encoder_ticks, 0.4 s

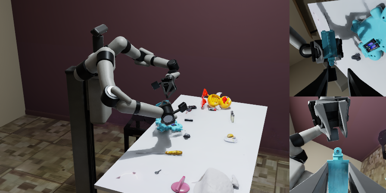R joints -36 50 -46 -90 75 49 -84, 415 -60 145, -27 94 19, 30 27 -92, 28. L joints -36 55 -37 -115 -61 -60 -4, 419 17 170, -4 -86 -51, 33 47 -82, 28. Torso joints 702. Base. Camera 592 -1750 807, -16 93 -34, 99 17 0
1643,2617,1521,1029,2901,2607,1089,28,1642,2670,1629,737,1352,1364,2003,28,702,0,0,2048

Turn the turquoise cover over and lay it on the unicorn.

1603,2606,1528,1060,2722,2548,981,22,1595,2628,1615,720,1261,1308,1946,30,702,0,0,2048
